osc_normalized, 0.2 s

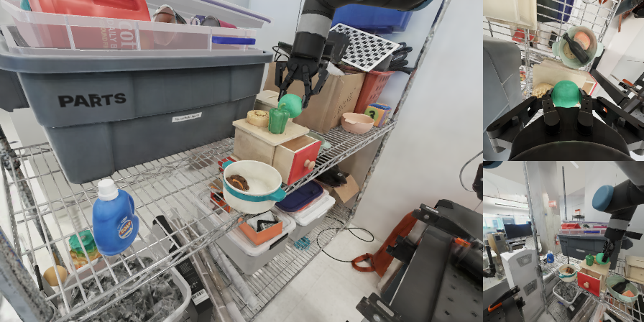R 718 -142 173, -8 25 -96, -96 -27 1, 49. Camera 358 372 345, 61 -60 -51, -66 -75 9

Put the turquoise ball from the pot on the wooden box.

[0.003, -0.002, -0.060, 0.000, 0.000, 0.000, 0.80]
